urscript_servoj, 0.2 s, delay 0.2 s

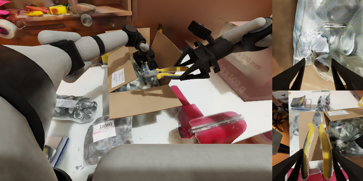R joints -83 86 -73 -128 56 11 -59, 363 -82 298, -3 77 -64, 100 4 0, 61. L joints -67 17 -57 -68 -40 -20 -65, 646 17 148, 36 -6 -93, -43 88 -22, 55. Torso joints 702. Base. Camera 63 60 517, 70 0 -72, 0 -100 0
servoj([-1.4525, 1.4928, -1.2784, -2.2382, 0.9736, 0.1837, -1.0330]) # right
rq_move(83) # right
servoj([-1.1732, 0.3018, -0.9954, -1.1799, -0.7061, -0.3520, -1.1384]) # left
rq_move(98) # left
set_torso([0.702])
set_base([0.000, 0.000, 0.0000])

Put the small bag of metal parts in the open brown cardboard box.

rq_move(171) # right
servoj([-1.2415, 0.3204, -0.9585, -1.1962, -0.6453, -0.3754, -1.1980]) # left
rq_move(96) # left
set_base([0.000, 0.000, 0.0003])
